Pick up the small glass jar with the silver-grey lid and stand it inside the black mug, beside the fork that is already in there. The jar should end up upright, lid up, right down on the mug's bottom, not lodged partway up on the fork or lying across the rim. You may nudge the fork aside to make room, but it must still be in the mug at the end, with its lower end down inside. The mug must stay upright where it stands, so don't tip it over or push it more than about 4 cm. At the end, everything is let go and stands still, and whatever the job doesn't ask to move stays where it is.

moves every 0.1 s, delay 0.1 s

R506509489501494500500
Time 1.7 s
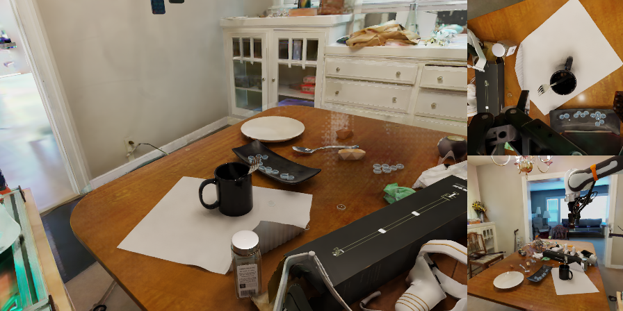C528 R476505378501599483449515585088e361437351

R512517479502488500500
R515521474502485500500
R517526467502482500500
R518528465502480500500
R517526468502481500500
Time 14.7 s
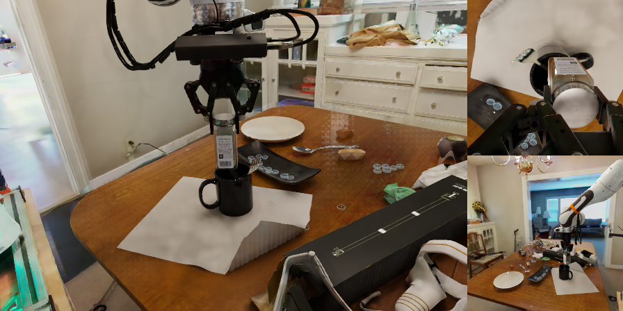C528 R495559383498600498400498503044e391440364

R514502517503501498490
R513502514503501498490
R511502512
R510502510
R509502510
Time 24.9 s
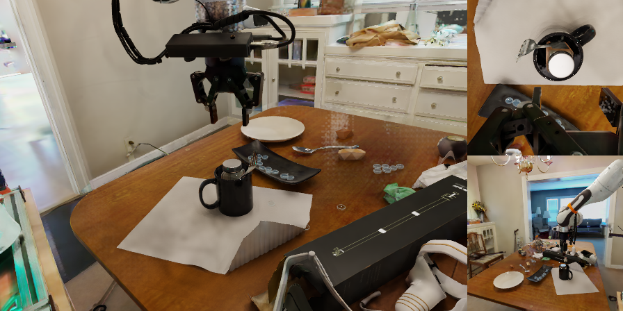C528 R497558389500600502406500533064e391440366

R502498497
R502498499
R502498499
R502499500
hold
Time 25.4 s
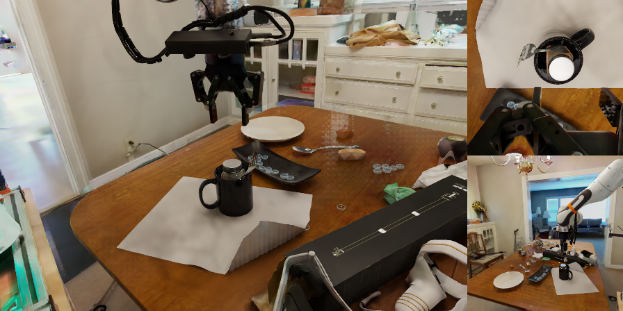C528 R497557388500600500406500535064e391440366

hold
hold
hold
hold
hold
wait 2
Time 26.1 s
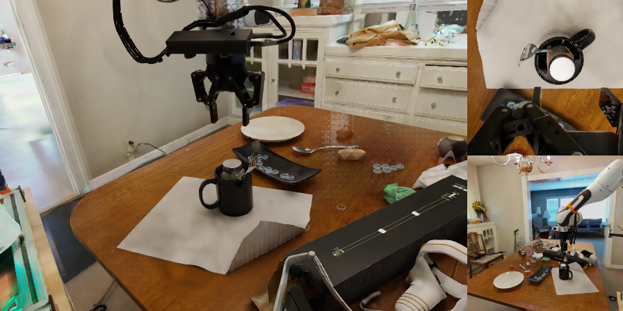C528 R497557388499600499406500535064e392440366

hold
hold
hold
hold
hold
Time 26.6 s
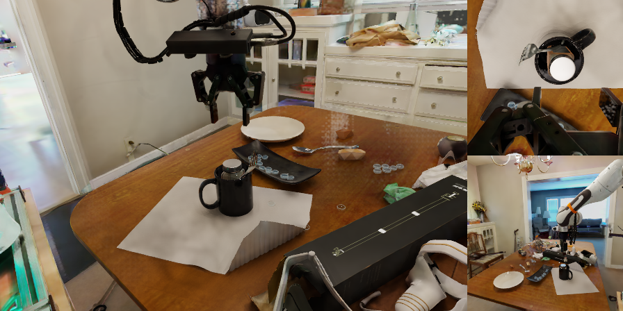C528 R497557388499600499406500535064e392440366

hold
hold
hold
hold
hold
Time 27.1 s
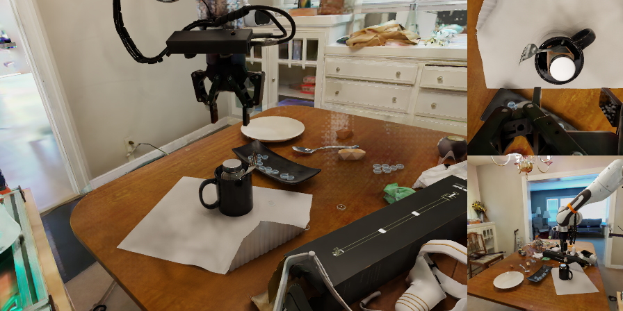C528 R497557388499600499406500535064e392440366

done
